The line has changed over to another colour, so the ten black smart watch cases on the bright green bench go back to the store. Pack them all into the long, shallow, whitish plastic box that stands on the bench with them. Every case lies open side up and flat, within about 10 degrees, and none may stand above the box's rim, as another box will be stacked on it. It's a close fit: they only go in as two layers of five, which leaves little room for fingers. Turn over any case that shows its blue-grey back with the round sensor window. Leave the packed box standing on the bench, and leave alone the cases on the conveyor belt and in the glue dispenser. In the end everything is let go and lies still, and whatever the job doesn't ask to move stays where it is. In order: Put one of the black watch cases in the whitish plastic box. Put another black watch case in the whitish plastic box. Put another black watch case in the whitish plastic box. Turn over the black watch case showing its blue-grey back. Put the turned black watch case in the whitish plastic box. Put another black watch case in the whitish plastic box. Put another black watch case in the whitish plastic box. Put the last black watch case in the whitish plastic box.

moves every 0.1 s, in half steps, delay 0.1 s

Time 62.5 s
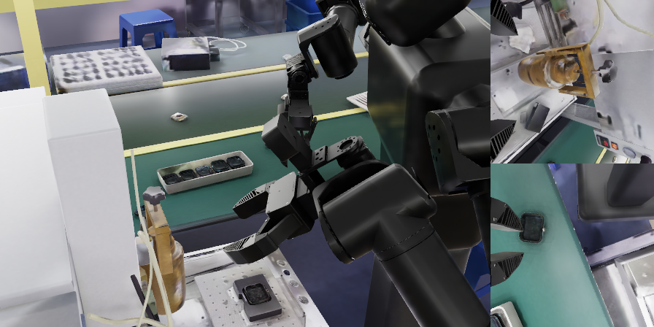C531 R527681548501600500400501505026e568597608 L487636419419558512514499599094e579641362

R503502498501508502500
R502508499500508500500
R502514499500506500500
R496510501
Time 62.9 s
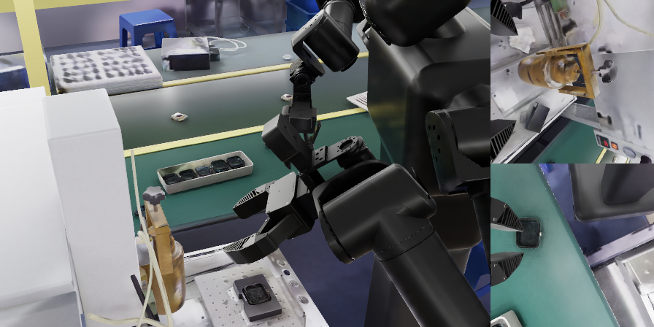C531 R528683548500600499401500511026e566595608 L487636419419558512514499599094e579641362

Re489488498
R496498501
R494498499
R494500499e506506501
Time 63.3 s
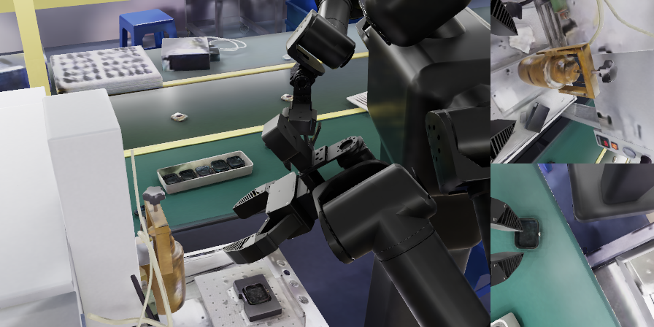C531 R529683548500600499401500512026e564592608 L487636419419558512514499599094e579641362

R496500501e511512502
Re514510502
R505502496e511506502
R502500499e511502502
